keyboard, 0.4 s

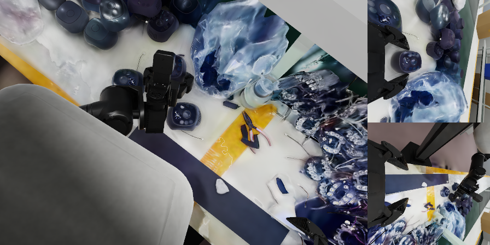R 205 748 -125, -46 77 45, 70 0 71, 92. L -35 869 319, 13 71 69, 98 0 -19, 83. Camera 885, 0 98 18, 100 0 0

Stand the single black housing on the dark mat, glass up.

R> a9 f6 w6 e2 L> r11 s1 x23
